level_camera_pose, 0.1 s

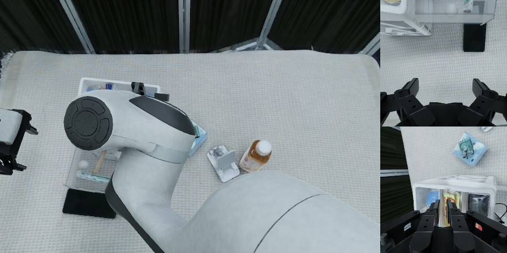R -109 618 281, 5 89 46, -9 46 -88, 12. L -403 681 198, 8 100 -1, -11 0 -99, 85. Camera 884, 1 93 36, 100 -1 0
R473654320505589546491546412012 L399670300508600499489500401085

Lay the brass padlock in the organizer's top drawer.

R472655321505589545491546412012 L399671300508600499489500401085
